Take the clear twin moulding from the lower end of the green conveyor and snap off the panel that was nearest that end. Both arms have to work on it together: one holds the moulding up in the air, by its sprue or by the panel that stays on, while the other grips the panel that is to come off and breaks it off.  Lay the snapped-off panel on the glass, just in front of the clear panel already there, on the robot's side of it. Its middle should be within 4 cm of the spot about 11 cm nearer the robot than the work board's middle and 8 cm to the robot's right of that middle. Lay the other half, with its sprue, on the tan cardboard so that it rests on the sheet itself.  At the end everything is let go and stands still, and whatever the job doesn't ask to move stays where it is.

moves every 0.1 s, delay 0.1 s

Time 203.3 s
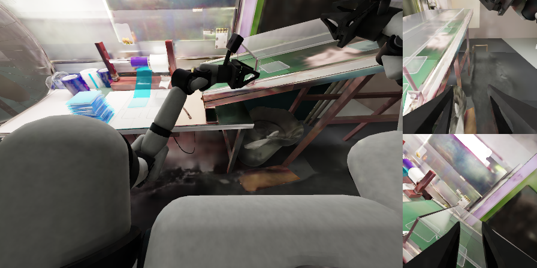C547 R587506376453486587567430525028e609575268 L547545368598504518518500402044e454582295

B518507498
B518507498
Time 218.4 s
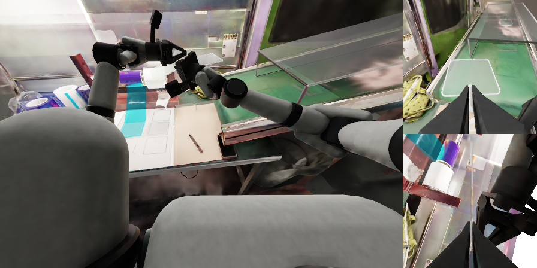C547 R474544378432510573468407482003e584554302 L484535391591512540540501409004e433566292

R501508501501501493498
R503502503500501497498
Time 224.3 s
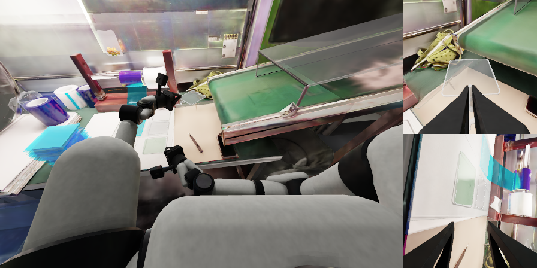C547 R465617334434539564478408532043e578587282 L473586391561520576578501437004e438595268

R539487490503482493500 L493572497498491500496
R528490494503488495500 L495567498498494500496
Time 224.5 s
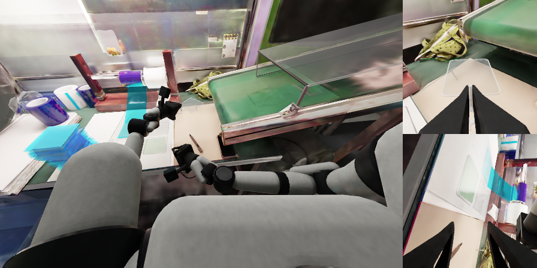C547 R472615331427542555469409528043e589579283 L471601391556521580582501442004e441599264

R520489497502491497500 L498558498499496500496
R510493498501495499500 L500541499
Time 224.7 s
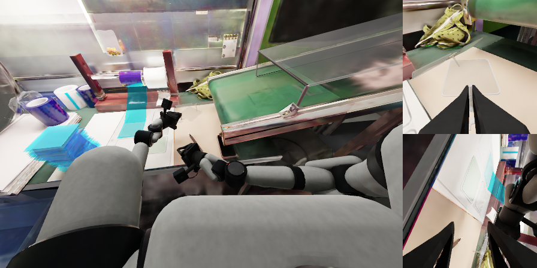C547 R476614330425543550465410525043e594574283 L470613391554522581583500445004e444601262

R504495501 L500529500
R501498501 L501521500
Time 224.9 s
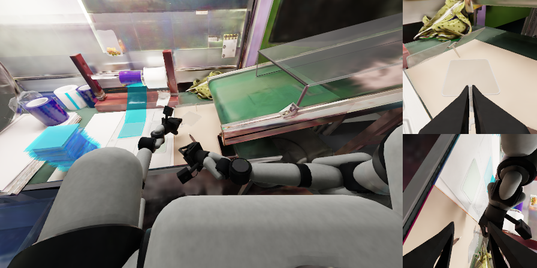C547 R477613330424543549464410524043e595572283 L469620391553522582584500446004e445602262

R500498501 L503519499
R500497500 L504509499
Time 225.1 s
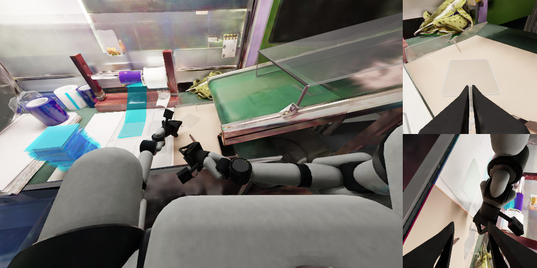C547 R477613330424543549464410524043e595572283 L469623391553522582584500446004e446602262

R500497501 L503503499
R500498500 L503500500
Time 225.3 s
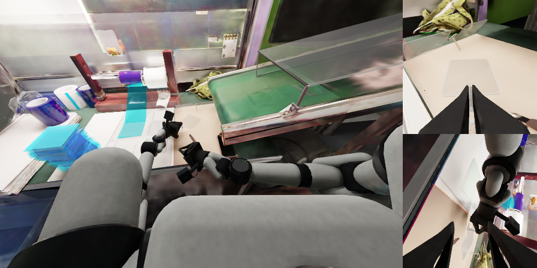C547 R477613330424543549465410524043e595572283 L469624391553522582584500446004e446603262

R500498500 L503500500
L503501499
L502501499
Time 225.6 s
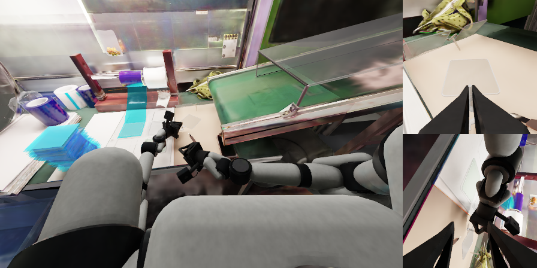C547 R477613330424542549465409524043e595572283 L470624391553522582584500446004e446603262

hold
hold
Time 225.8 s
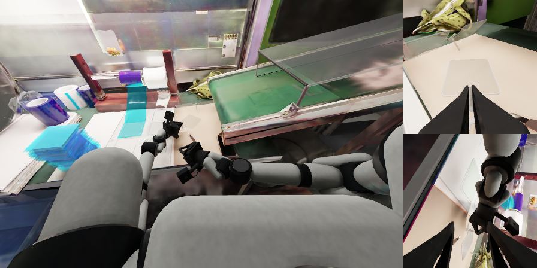C547 R477613330424542549465409524043e595572283 L470624391553522582584500446004e446603262

hold
L500500500499500500536
L500499500499500500536
L500499500500500500528
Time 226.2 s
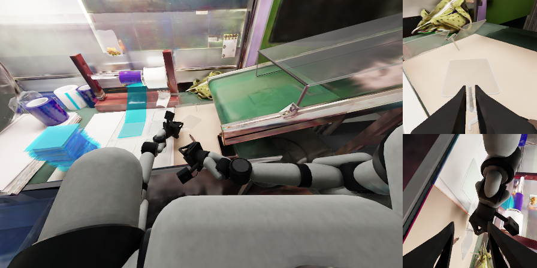C547 R477613330424542549465409524043e595572283 L470624391553522582584500445031e447603262

L499499500500499500508
hold
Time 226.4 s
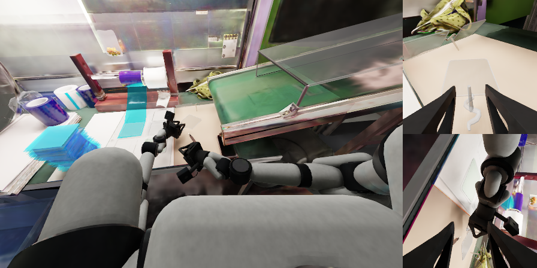C547 R477613330424542550465409524043e595572283 L470624391553522582584500445038e447603262

L500498500
hold
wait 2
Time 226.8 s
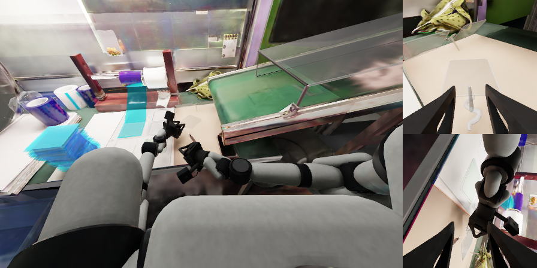C547 R477613330424542550465409524043e595572283 L470624391553522582584500446038e447603262

L498490497
L496481494
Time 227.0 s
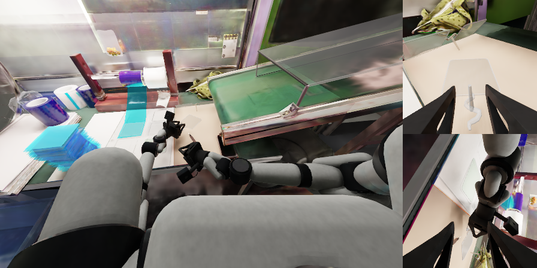C547 R477613330424542550465409524043e595572283 L471624390553522582584499446038e446603261

L492464490
L485455486
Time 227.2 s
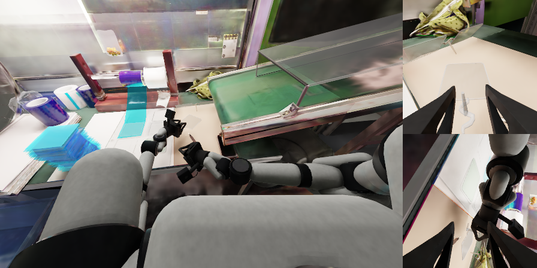C547 R477613330424542550465409524043e595572283 L471618388554522581584499445038e445603259

L485450484
L488452484
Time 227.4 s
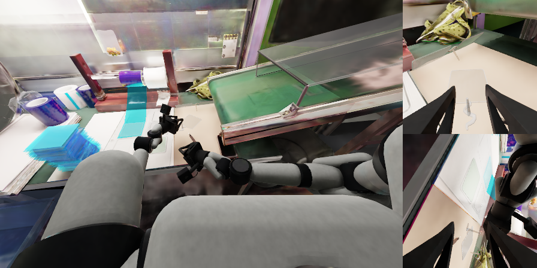C547 R477613330424542550465409524043e595572283 L468607385553521582584499446038e442602257

L490465487
L493474491
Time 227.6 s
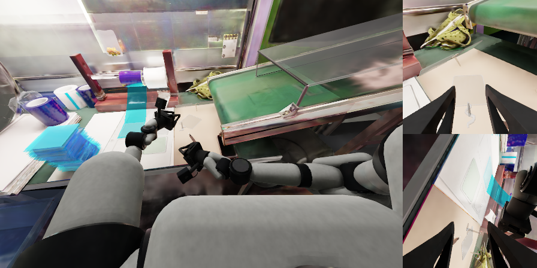C547 R477613330424542550465409524043e595572283 L466598383553521582584500446038e440601255

L496489495
L498496498
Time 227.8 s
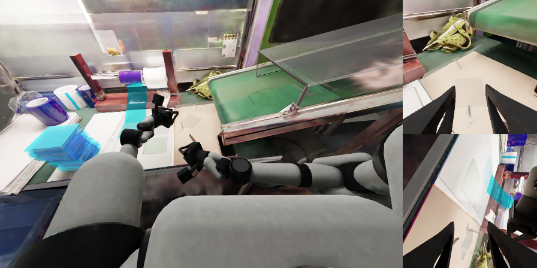C547 R477613330424542550465409524043e595572283 L465596382553522582584500446038e439601255

hold
L499498499
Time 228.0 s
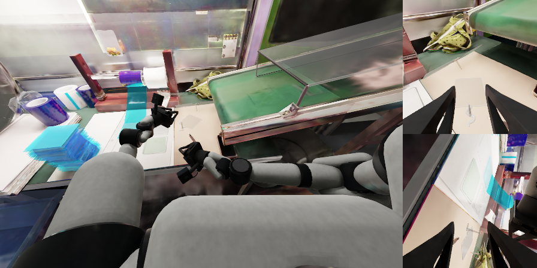C547 R477613330424542550465409524043e595572283 L465596382553522582584500446038e439601255

L499498499
L499498499
L499498500
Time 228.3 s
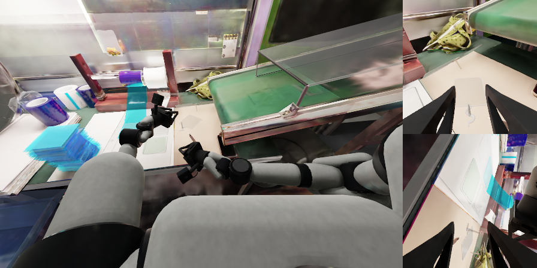C547 R477613330424542550465409524043e595572283 L465596381553522582584499446038e439601255

hold
hold
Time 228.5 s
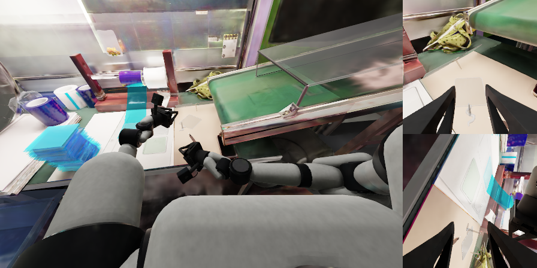C547 R477613330424542550465409524043e595572283 L465596381553522582584499446038e439601255

hold
hold
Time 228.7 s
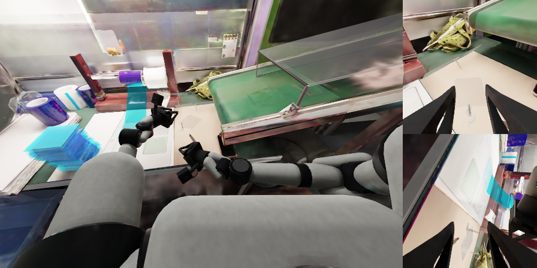C547 R477613330424542550465409524043e595572283 L465596381553522582584499446038e439601255

hold
hold
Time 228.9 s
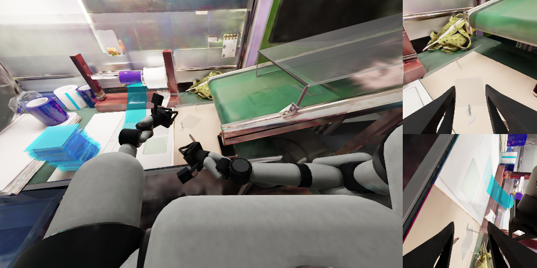C547 R477613330424542550465409524043e595572283 L465596381553522582584499446038e439601255

hold
hold
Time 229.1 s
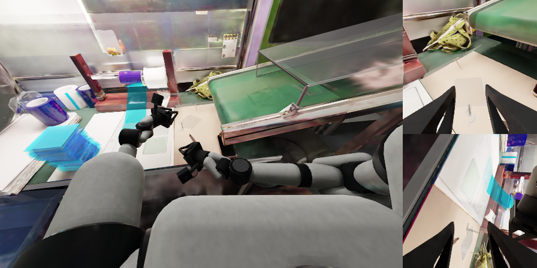C547 R477613330424542550465409524043e595572283 L465596381553522582584499446038e439601255

hold
hold
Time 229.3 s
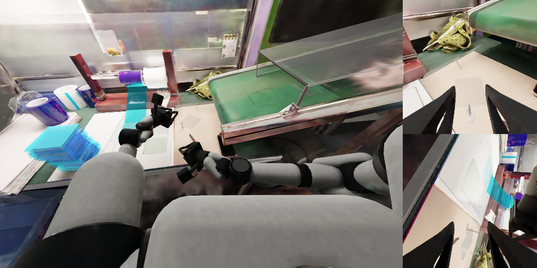C547 R477613330424542550465409524043e595572283 L465596381553522582584499446038e439601255

hold
hold
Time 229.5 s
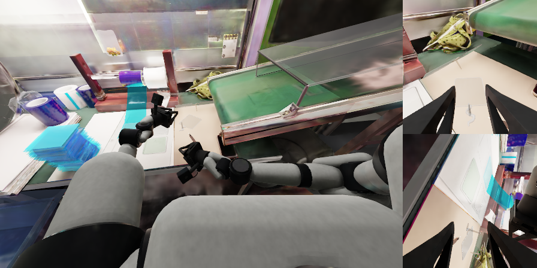C547 R477613330424542550465409524043e595572283 L465596381553522582584499446038e439601255

done
